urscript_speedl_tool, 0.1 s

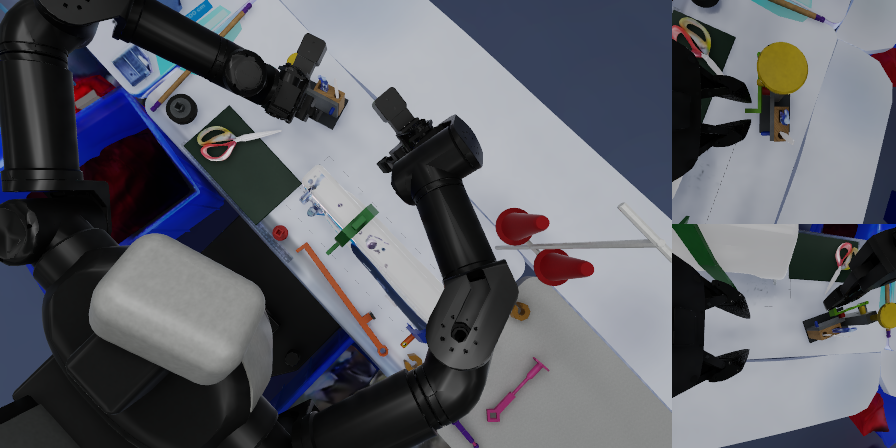R 138 934 234, -11 97 23, 77 -6 64, 61. L -75 995 355, 12 97 22, 88 0 -48, 32. Camera 1104, 0 100 7, 100 0 0

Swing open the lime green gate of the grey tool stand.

speedl(in_tool([0.000, 0.000, 0.000, 0.00, 0.00, 0.00]), a=5) # right
rq_move(84) # right
speedl(in_tool([0.002, 0.001, 0.023, 0.00, 0.00, 0.00]), a=5) # left
rq_move(167) # left
